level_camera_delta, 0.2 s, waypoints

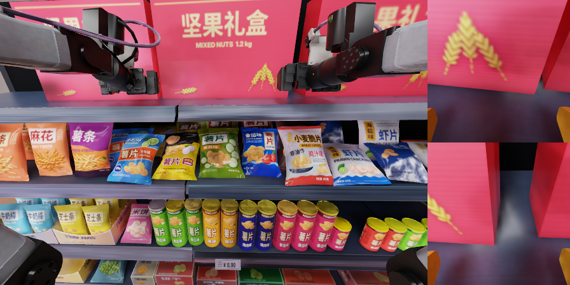R 247 56 547, -2 23 97, 100 1 2, 93. L -235 61 563, -11 31 95, 99 2 11, 93. Camera 111, -1 40 92, 100 2 0

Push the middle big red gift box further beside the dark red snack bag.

R567507513499531499500 L499497511506492499500
